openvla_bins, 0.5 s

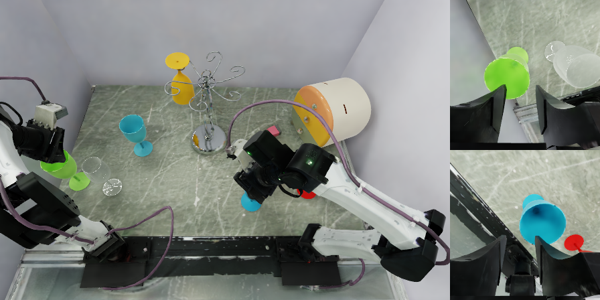R 86 109 691, -40 23 89, 57 -70 43, 43. L -507 14 723, 9 10 99, 94 32 -12, 44. Camera 854, 4 -52 -86

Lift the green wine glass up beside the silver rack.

128 128 128 128 128 128 127 128 128 128 129 129 128 128
